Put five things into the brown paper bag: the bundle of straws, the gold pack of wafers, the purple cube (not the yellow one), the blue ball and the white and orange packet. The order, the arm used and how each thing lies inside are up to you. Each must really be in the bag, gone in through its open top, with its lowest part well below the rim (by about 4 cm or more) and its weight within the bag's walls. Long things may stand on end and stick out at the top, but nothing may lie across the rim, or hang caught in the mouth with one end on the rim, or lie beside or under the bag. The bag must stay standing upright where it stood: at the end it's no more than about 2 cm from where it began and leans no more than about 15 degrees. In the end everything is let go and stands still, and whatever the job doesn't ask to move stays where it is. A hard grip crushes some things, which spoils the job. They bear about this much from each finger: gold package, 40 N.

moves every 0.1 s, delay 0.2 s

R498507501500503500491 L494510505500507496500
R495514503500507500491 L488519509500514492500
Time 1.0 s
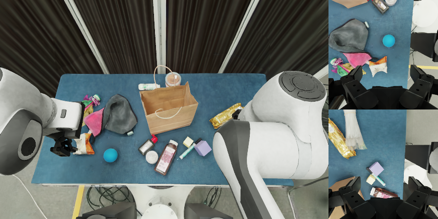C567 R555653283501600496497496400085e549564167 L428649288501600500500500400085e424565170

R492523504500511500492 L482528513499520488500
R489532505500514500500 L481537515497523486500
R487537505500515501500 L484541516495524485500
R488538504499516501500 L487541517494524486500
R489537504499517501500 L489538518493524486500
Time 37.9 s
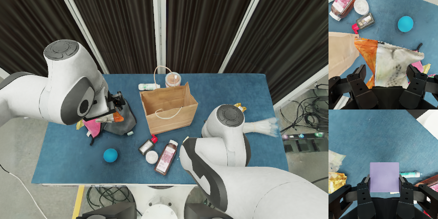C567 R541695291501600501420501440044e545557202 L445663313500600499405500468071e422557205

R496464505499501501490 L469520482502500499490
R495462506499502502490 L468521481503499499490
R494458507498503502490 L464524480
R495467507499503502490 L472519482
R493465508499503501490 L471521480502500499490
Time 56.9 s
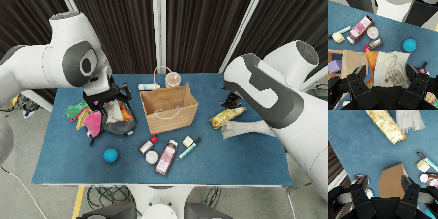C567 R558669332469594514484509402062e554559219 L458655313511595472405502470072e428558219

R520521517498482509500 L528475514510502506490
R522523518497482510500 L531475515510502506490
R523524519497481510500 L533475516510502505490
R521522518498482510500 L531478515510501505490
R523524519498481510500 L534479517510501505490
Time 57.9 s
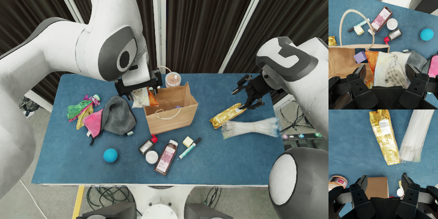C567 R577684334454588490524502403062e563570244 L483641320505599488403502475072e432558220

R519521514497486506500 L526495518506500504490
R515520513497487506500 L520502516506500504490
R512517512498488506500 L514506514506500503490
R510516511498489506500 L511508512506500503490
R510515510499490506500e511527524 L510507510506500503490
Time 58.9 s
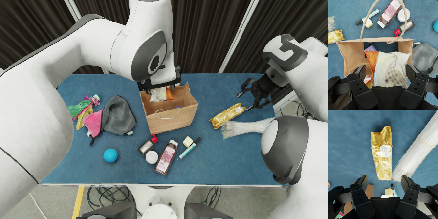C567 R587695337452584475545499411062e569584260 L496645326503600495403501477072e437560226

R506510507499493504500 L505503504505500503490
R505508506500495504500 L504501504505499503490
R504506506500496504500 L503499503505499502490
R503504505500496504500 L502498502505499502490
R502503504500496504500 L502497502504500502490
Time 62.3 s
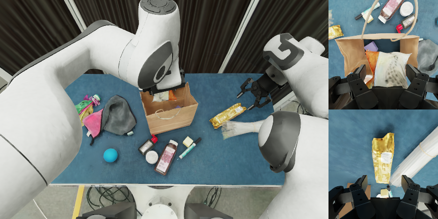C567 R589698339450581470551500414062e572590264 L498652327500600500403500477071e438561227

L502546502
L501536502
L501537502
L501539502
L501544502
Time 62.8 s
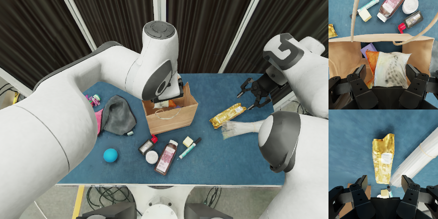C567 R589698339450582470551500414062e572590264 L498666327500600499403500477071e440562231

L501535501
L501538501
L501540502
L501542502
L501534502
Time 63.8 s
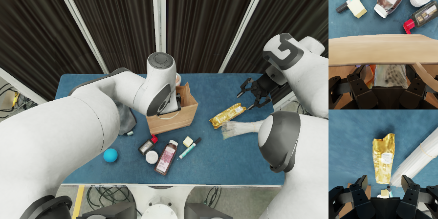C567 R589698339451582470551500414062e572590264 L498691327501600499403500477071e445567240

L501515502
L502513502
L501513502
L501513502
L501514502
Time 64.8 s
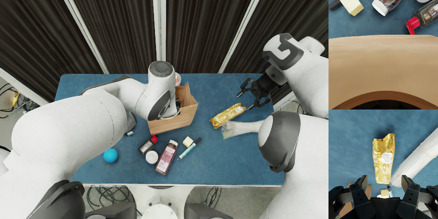C567 R589698339451582470551500414062e572590264 L498699327501600499403501477071e447570244

L502503502
L502503502
L502502502
L502501502
L502500502
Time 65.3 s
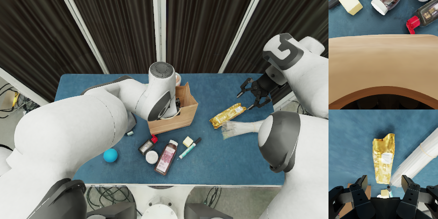C567 R589698339451582470551500414062e572590264 L498700327500600499403500477071e447570244

L502499502
L502499502
L501499502
hold
hold
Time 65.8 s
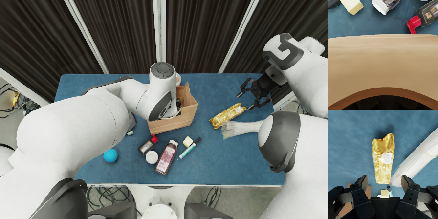C567 R589698339451582470551500414062e572590264 L498700327500600499403500477071e448570245

hold
hold
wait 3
L499499499500501500514
L499499499500501500514
L499499499500501500514
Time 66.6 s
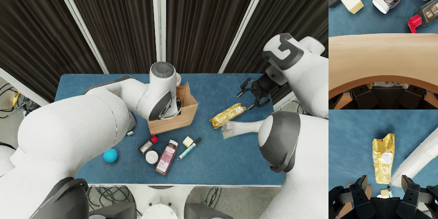C567 R589698339451582470551500414062e572590264 L498700328500600499403500477071e448571245

L500499499500501500510
hold
hold
hold
hold
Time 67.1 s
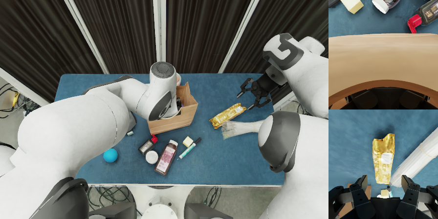C567 R589698339451582470551500414062e572590264 L498700328500600499403500477085e448571245

hold
hold
hold
L499485499
L499470500
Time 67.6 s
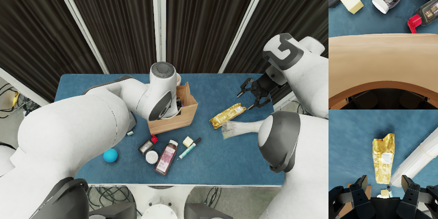C567 R589698339451582470551500414062e572590264 L498700328500600500403500477085e447570244

L499449500
L499433500
L499423499
L498421498
L498423496
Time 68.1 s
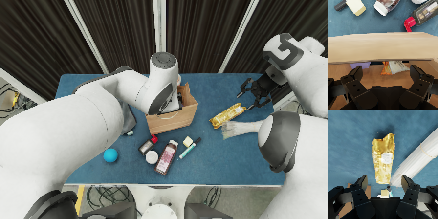C567 R589698339451582470551500414062e572590264 L498681329499600499403499478085e444566237

L497427496
L487447488
L476465481498500498500
L468481476497500498500
L461493471497499497500
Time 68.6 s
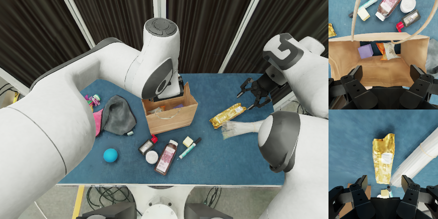C567 R589698339451582470551500414062e572590264 L496658327498600500402498478085e438561227

L458499467497499497500
L457501463497499496500
L458502460497499496500
L459503460497499495500
L460504460497499495500
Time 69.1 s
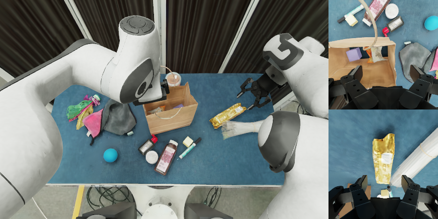C567 R589698339451582470551500414062e572590264 L481655319497600497403496478085e432558217

L460508461498499495500
L460510461498499495500
L461512462498499495500
L462515463498499495500
L463518464499499495500
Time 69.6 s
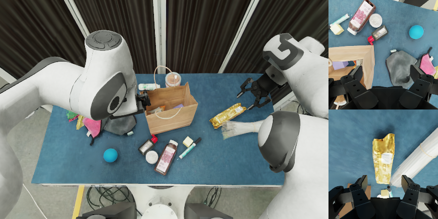C567 R589698339451582470551500414062e572590264 L464658307498600493403496478085e424557205

L464520466499499495500
L465524468500500496500
L466527470500500496500
L467529472501500496500
L468533474501499497500
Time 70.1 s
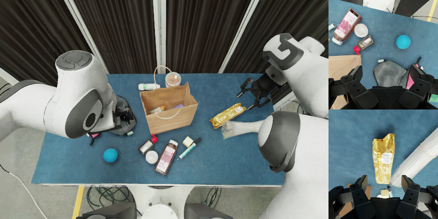C567 R589698339451582470551500414062e572590264 L452664297500599489402497478085e420557197

L469536476
L470538477501500498500
L474542479
L477544482
L481544485501500498500
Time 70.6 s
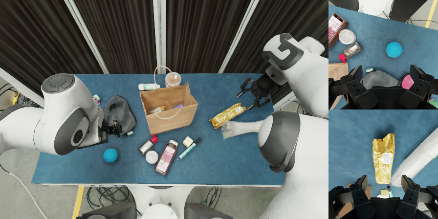C567 R589698339451582470551500414062e572590264 L441676289502599486403498478085e418558194

L486535490
L489533494
L491531498
L493530499
L493529499
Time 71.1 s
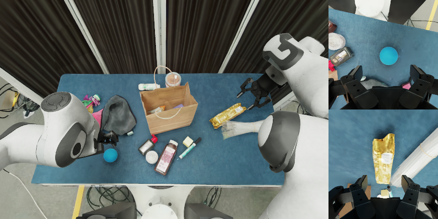C567 R589698339451582470551500414062e572590264 L437687285503599486402500478085e419558197

L493526499
L494522499
L494520499500499499500
L495518499
L495518499
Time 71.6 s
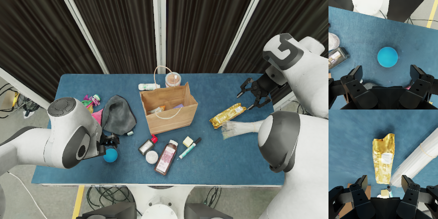C567 R589698339451582470551500414062e572590264 L436693285502599486402499479085e420557202

L496517499
L497515499
L497512498
L498510498
L498509499
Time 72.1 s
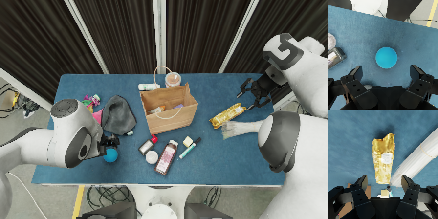C567 R589698339451582470551500414062e572590264 L435696285502599485402498479085e421557205

L498508499
L498508499
L498507498
L499505498
L500503499
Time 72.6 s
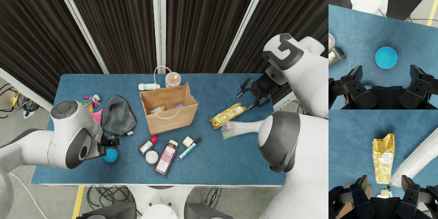C567 R589698339451582470551500414062e572590264 L435698285503599486402500478085e421557206

hold
hold
hold
hold
L501513498500500500493
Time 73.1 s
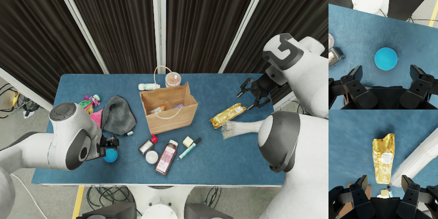C567 R589698339451582470551500414062e572590264 L435699285504599486403500477085e422557209

L501527495500500500493
L501527495499500500493
L501532494
L501532496
L502530498
L504527498
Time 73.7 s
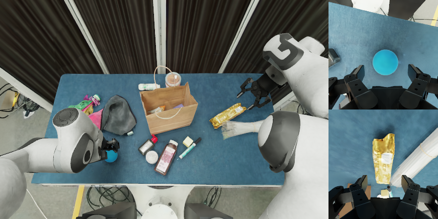C567 R589698339451582470551500414062e572590264 L434707283504599487403501477078e424558215

L505521498
L506516500
L506513501
L506511502
L506510503
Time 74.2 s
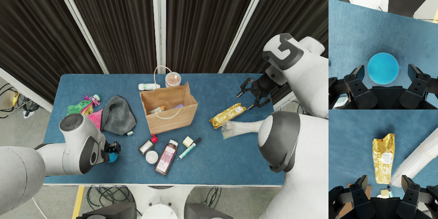C567 R589698339451582470551500414062e572590264 L433716282504599486403501476078e427559225

L506510503
L506511503
L506509503
L506507504
L506504504
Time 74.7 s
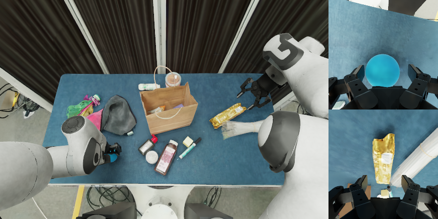C567 R589698339451582470551500414062e572590264 L433719281504599486403501476078e429560228

L507502505
L507500506
L507500506
L506500505
L504501503
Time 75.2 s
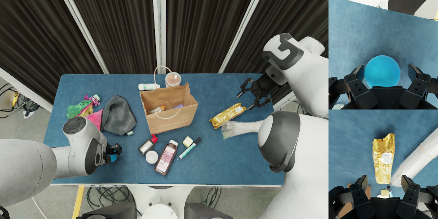C567 R589698339451582470551500414062e572590264 L434719282504599486403501477078e429561230

L501501501
hold
hold
hold
hold
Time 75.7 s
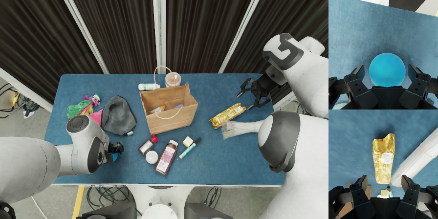C567 R589698339451582470551500414062e572590264 L435720283504599486402500478078e430561231

hold
hold
hold
hold
hold
L501499500500500500460
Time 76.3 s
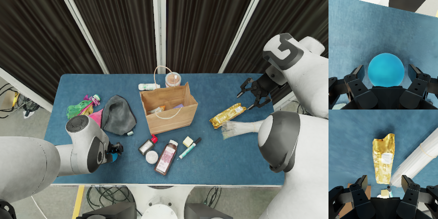C567 R589698339451582470551500414062e572590264 L435720283504599486403500478078e430561231

L501499500500500500460
L501499500501500500460
L501499500501500500460
L500500499500500501460
L500500499500500501460
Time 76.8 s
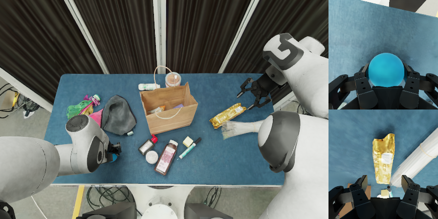C567 R589698339451582470551500414062e572590264 L435720283504599486403500477055e430561231

L500500499500501500460
hold
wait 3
L499485499
L499470499
L500448500501500500490
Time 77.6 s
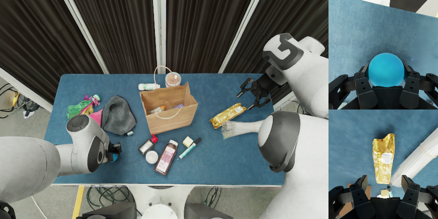C567 R589698339451582470551500414062e572590264 L435720283503599485402500478055e429560228

L502429502503498499490
L507418506504498499490
L509414508505498499490
L514417511505498500490
L518422515505498501490
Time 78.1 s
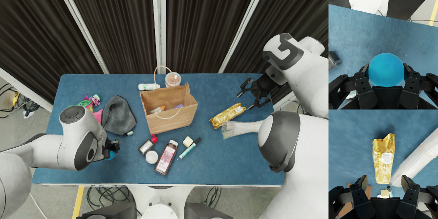C567 R589698339451582470551500414062e572590264 L438696284503599485402500479055e422558208

L524430520505498501490
L528436524504499502490
L535443528503499502490
L542448531502499501490
L549453534502499501490
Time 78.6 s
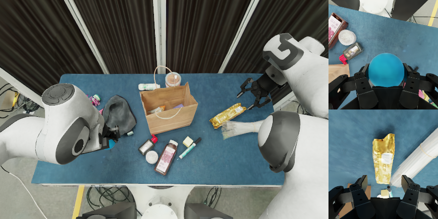C567 R589698339451582470551500414062e572590264 L445672291502600492402500479055e418558192

L554457537
L553467536500498499490
L550476535
L546483533498498499490
L534491524497498499490
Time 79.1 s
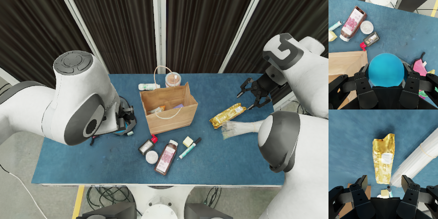C567 R589698339451582470551500414062e572590264 L462654302500600498402500479055e421558196

L535492524498498499490
L537490524498498498490
L543487527
L536489521
L538491523498499499490
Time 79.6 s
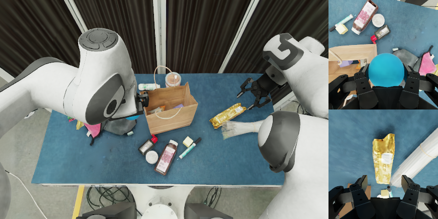C567 R589698339451582470551500414062e572590264 L473649312499600499402499479055e426557206

L540492524499499499490
L542493526
L536494522
L532498521
L528501519
